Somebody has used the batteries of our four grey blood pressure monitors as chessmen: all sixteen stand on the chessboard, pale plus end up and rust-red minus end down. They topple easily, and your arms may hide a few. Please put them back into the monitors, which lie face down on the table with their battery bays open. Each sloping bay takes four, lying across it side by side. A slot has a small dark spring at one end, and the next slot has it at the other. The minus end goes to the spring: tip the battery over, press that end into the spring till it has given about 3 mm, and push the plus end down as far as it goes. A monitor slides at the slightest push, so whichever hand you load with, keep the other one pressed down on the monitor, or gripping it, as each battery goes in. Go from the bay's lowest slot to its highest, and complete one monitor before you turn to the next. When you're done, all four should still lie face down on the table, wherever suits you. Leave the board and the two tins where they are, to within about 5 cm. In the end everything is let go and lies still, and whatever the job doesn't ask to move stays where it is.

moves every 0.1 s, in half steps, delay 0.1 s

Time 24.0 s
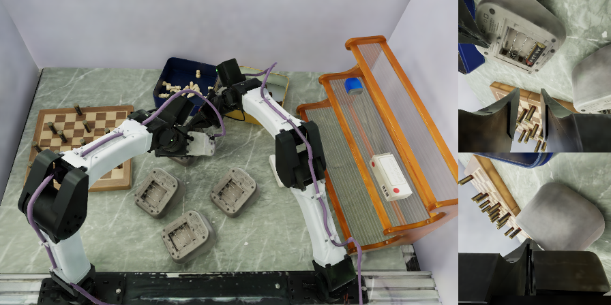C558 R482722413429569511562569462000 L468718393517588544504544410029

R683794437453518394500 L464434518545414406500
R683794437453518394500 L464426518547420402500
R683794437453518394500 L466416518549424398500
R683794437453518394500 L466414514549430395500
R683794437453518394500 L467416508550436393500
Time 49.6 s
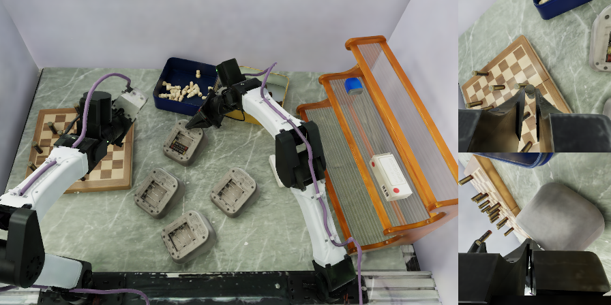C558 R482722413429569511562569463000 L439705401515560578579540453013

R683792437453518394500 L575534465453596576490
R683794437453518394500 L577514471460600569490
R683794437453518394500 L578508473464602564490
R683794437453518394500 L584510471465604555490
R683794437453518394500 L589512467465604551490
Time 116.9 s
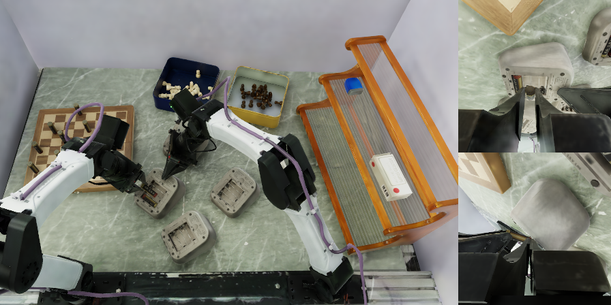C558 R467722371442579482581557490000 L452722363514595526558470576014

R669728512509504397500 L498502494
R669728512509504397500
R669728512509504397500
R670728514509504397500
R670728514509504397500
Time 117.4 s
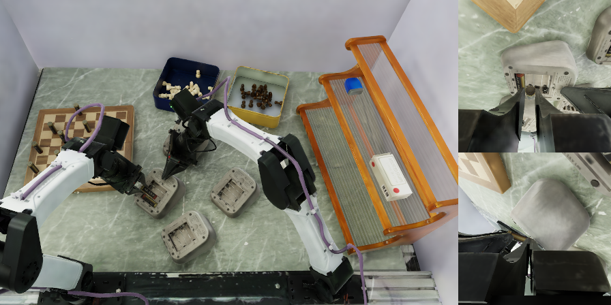C558 R467722371442579482581557490000 L452722362515596524558472577014

R669728512509504397500
R670728514509504397500 L501504504
R669728512509504397500 L502508511
R669728512509504397500 L502516511498502501490
R670728514510504398500 L504520512498502501490
R670728514509504397500 L505520511497502499490
R669730512509504397500 L506518513497500499490
R669734512509504397500 L505514511
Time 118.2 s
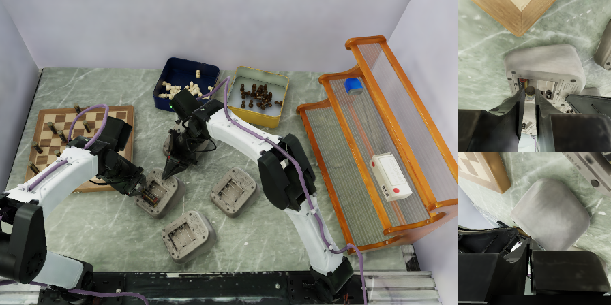C558 R467722371442579482581557490000 L452726362514597519558476578014

R670730514509504397500 L505512511500500500490
R670730514509504397500 L502506511
R669730512509504397500 L500504510
R670730514509504397500 L498502508
R670728514509504397500 L498500508
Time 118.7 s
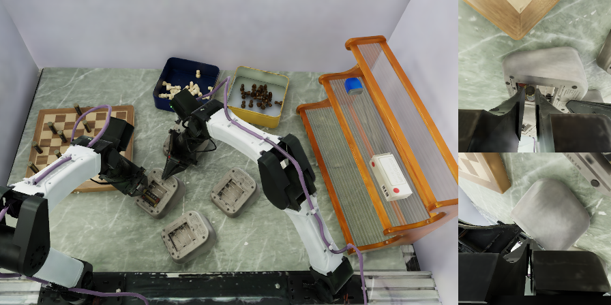C558 R467722371442579482581557490000 L453728362514597517558477579014

R670730514509504397500 L498500508
R670728514509504397500 L498500508
R670728514509504397500 L496500508
R670728514509504397500 L497498507
R670728514510504398500 L499498506
R670728514510504398500 L500498507
R669728512509504397500 L499498506
R670734514509504397500 L499498506
R670734514509504397500 L499496506
R670730514509504397500 L501496504
R669730512509504397500 L501496504
R670730514509504397500 L501496504
R670730514509504397500 L501496504
R670730514509504397500 L501496504
R670728514509504397500 L501496504
R670728514509504397500 L499496503
R670728514509504397500 L499496503
R670728514509504397500 L499496503
R670728514510504398500 L499498503
R670728514509504397500 L499498503
R670730514509504397500
R669732512509504397500 L503500501509500499490
R670728514509504397500 L502502499516500499490
R670728514509504397500 L506506491512500496490
R670732514509504397500 L511512478505502497490
R670728514509504397500 L520516459490506490490
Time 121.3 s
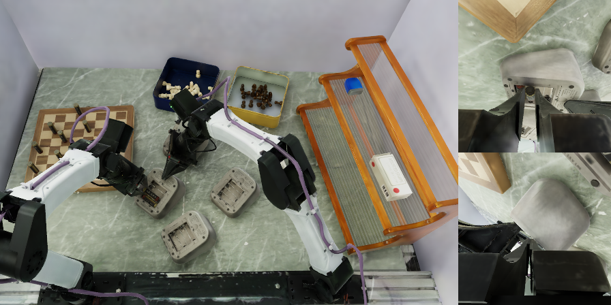C558 R467722371442579482581557490000 L453727363514596523558473577014

R670728514510504398500 L528520442480508485490
R670728514509504397500 L523522442475508481490
R669730512509504397500 L526526439467510477490
R669732512509504397500 L518532449469510476490
R670730514509504397500 L515536458467510474490
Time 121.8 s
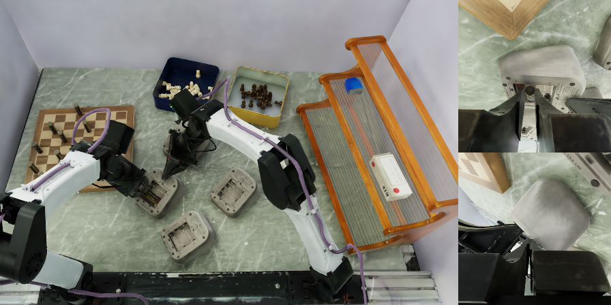C558 R467722371442579482581557490000 L454728362517596522559472576014

R670730514509504397500 L515534458471510479490
R670732514509504397500 L515530458475510485490
R670728514509504397500 L514524457479508490490
R670728514510504398500 L514522457480506492490
R670728514509504397500 L514522457480506492490
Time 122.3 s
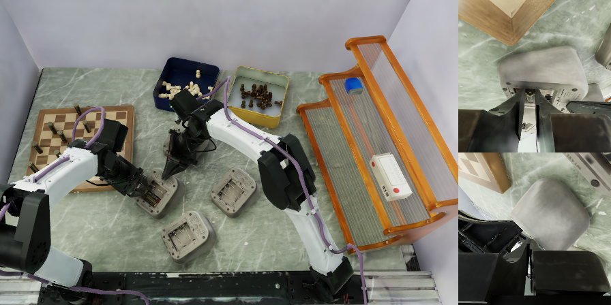C558 R467722371442579482581557490000 L454729363524596518559471576014

R670728514509504397500 L514522457480506492490
R670732514509504397500 L514522457480506492490
R670730514509504397500 L514524457478506493490
R670728514509504397500 L508512477489502495490
R670730514509504397500 L504500499500500500490
R670728514509504397500 L503500498500500500514
R670728514509504397500 L503500498500500500509
R670728514509504397500 L505500497499500498508
R670728514509504397500 L503502493
R670728514509504397500 L503502493
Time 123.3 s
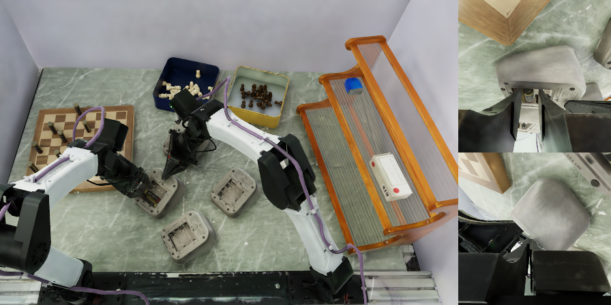C558 R467722371442579482581557490000 L454729363524595519559470575023

R670728514509504397500 L503502493
R670728514510504398500 L510472490507500495500
R670728514510504398500 L518442490515500494500
R670728514509504397500 L518440490517500493500
R669734512509504397500 L512450492513498494500
R669732512509504397500 L503482491502496496495
R670730514509504397500 L499504488492496498495
R670732514509504397500 L501516487488496501486
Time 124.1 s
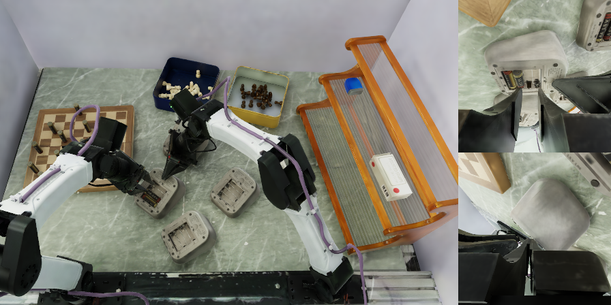C558 R467722371442579482581557490000 L457721363527592528559461571018

R670732514509504397500 L500524486484496501489
R670728514509504397500 L499540484478498503493
R670728514509504397500 L496552481473498504500
R670730514509504397500 L498552480473498504500
R670728514509504397500 L498546480476498504500
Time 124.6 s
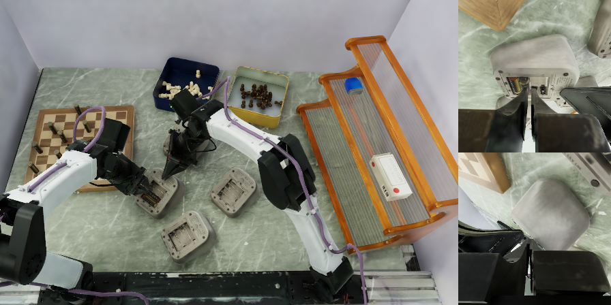C558 R467722371442579482581557490000 L456726362525595521560468574005

R670728514510504398500 L494538495487496506500
R670728514509504397500 L490536507496494508500
R670728514509504397500 L490534507497494509500
R670732514509504397500 L490534507498494508500
R670730514509504397500 L490534507498494508500
R670728514509504397500 L490534507498494508500
R670730514509504397500 L490534507498494508500
R670728514509504397500 L490532507498494508500
R670728514510504398500 L490534507498494508500
R670728514509504397500 L490534507498494508500
R670728514509504397500 L491498497499500506500
R670732514509504397500 L491464487501508502500
R670730514509504397500 L469420514539530504500
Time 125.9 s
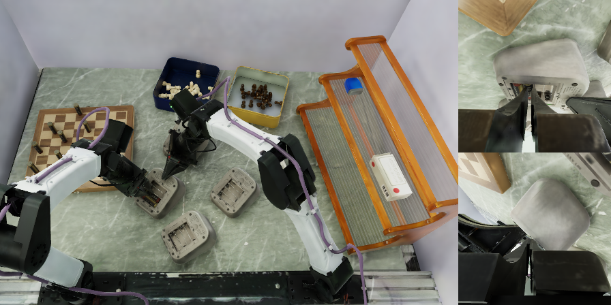C558 R467722371442579482581557490000 L456729362523596517560472575005

R670728514509504397500 L447376544578550507500
R670730514509504397500 L411376576608556523524
R670728514509504397500 L380398597619552539524
R670728514509504397500 L369444588611540559518
R670728514509504397500 L367474572599530573500
